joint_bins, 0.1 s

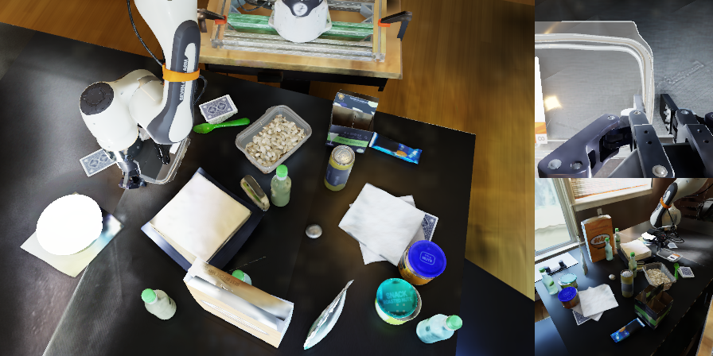R joints -31 46 -5 -104 7 151 61, 517 -369 15, 0 0 -100, 98 -18 1, 21. Camera 970 6 1001, -44 -5 -89, -10 99 0

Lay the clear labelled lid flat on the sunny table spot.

128 128 128 128 128 128 128 0
